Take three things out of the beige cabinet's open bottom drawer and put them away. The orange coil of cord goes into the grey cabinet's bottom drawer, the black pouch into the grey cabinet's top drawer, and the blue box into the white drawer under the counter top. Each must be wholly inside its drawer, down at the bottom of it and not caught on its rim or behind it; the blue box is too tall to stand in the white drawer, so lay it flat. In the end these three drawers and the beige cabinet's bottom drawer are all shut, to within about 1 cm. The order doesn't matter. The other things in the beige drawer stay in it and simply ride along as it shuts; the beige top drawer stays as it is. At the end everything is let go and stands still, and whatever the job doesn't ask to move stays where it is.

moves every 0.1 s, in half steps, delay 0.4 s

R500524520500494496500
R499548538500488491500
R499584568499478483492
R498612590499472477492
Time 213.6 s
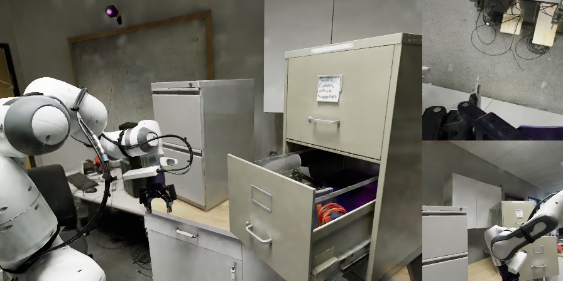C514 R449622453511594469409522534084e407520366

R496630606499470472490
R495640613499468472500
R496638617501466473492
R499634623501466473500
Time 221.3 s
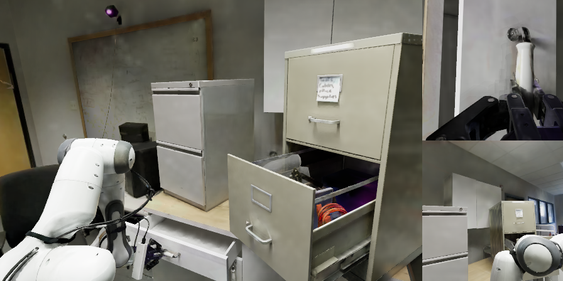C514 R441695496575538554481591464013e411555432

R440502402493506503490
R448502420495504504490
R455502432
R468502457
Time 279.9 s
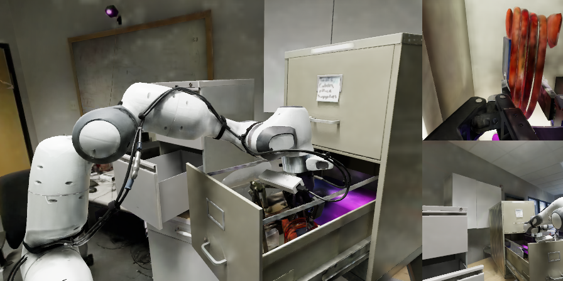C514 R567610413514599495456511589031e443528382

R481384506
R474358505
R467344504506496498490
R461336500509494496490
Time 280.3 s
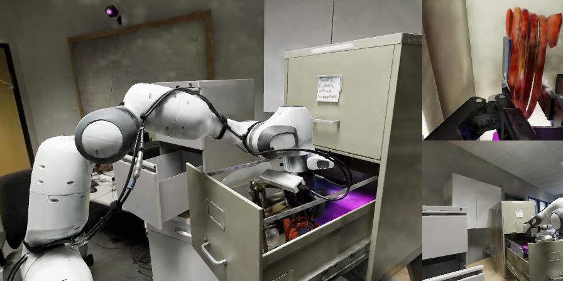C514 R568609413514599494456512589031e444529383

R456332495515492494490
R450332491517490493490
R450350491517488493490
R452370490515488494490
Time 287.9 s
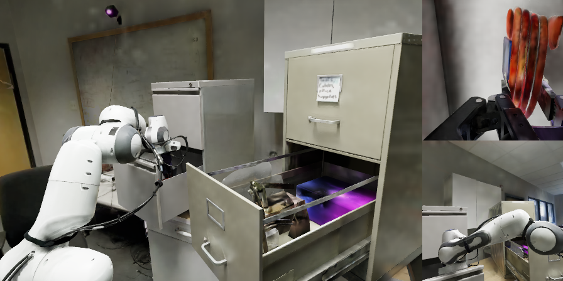C514 R442628546508599510426500567031e422544422

hold
hold
hold
R499502498498500501535
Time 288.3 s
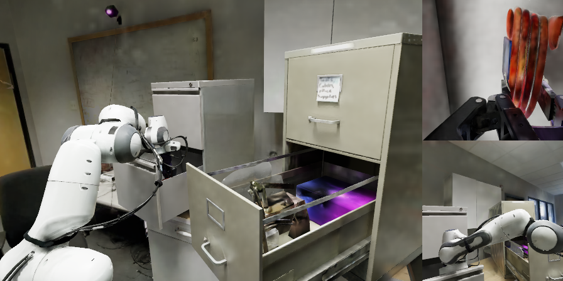C514 R442628546508599510426500568031e422543421

R499502498498500501535
R499502498498500501534
R500500500498500501526
R501496502500500500518
R501496502500500500510
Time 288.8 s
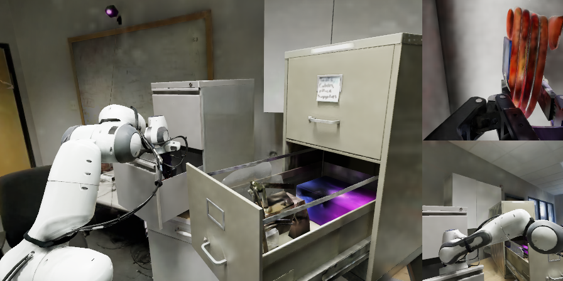C514 R442628545508599509426500568035e422543421

R502496504
R502496504
R502496504
R502496504
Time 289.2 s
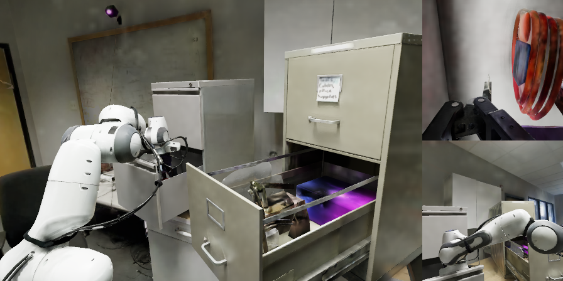C514 R442629545508599509426500568064e422543421

R502496504
hold
hold
hold
R501484502
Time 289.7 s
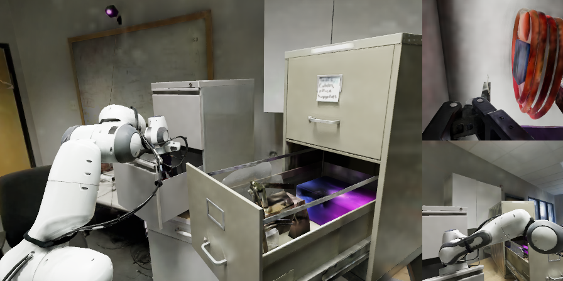C514 R442628545508599509426500568065e422543421

R501466502
R498430501
R497400499
R490362491505498496500
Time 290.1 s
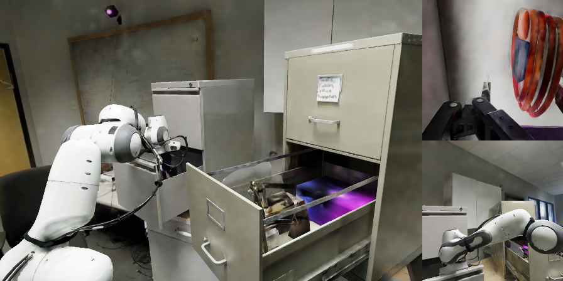C514 R442628545508599509426500568065e422543421

R482336484507498495500
R476344480508496492500
R478360479508496492500
R485416487504498494500
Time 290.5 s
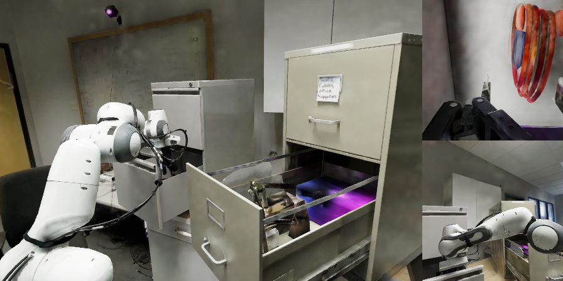C514 R443618545509599509427501568065e422542420

R491462493
R496496502
R498510505
R498512505
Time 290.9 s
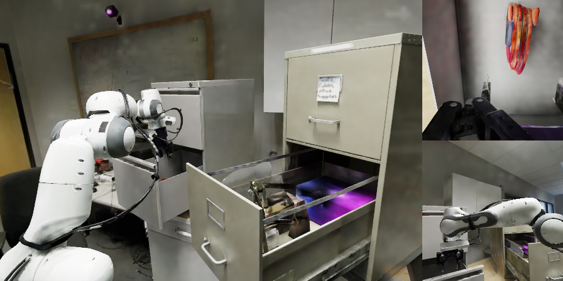C514 R441594543511599513427499568065e420537415

R498510505
R498508505
R498506505
R498502505
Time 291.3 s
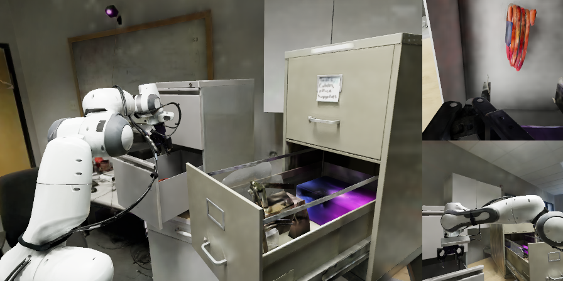C514 R440591542512598513426500568065e419536414

R500498504
R500498504
R502498504
R502498504
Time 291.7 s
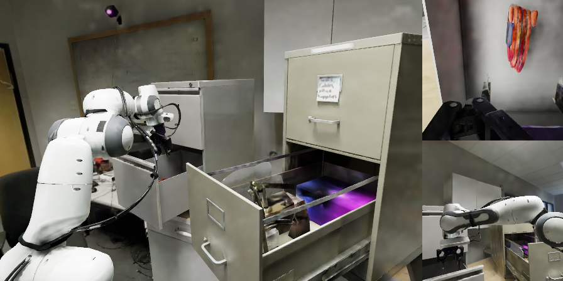C514 R440592542512598512426501567065e419536414

R502498504
R502498504
R502498504
hold
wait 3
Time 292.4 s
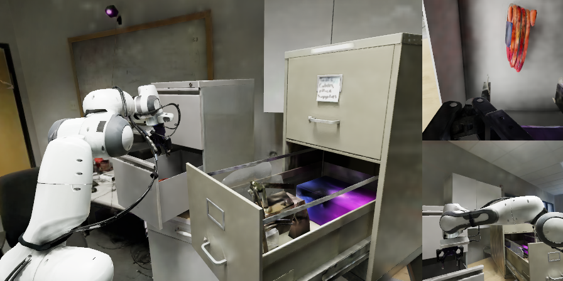C514 R440592542513598513426501568065e419537414

R490478487502500488490
R478458475501502478490
R457426451503502462476
R439400426503502451483
R426404390502498445472
R422416362502496445481
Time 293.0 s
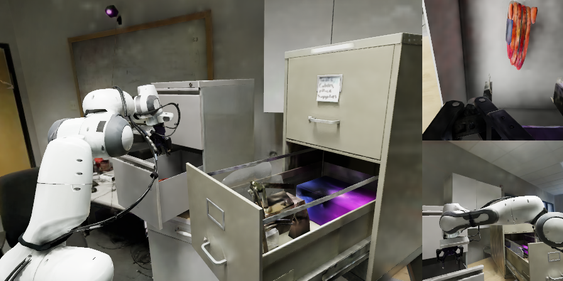C514 R440591542515598513427502568058e418536413

R423450339501490447481
R427478322500484450489
R432500314501480452483
R436512312500478450490
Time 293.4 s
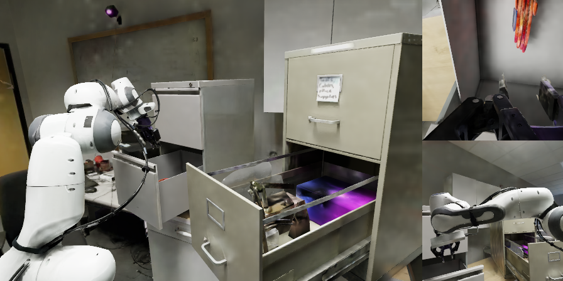C514 R431577538539590518429518568031e412531406

R450540325500472450486
R463566339499466448494
R490608376496460450494
R511638410493456453500
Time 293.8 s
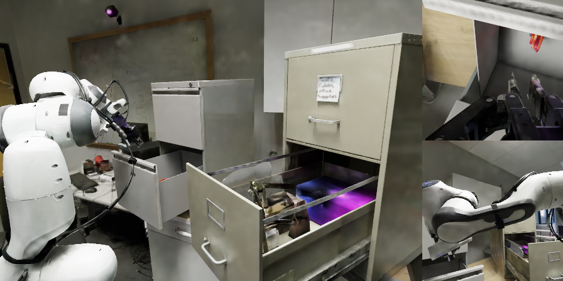C514 R419570522557579523430532564015e407524390

R530660439491456458500
R537668455488456462500
R546620480491470474500
R555570502494482485500
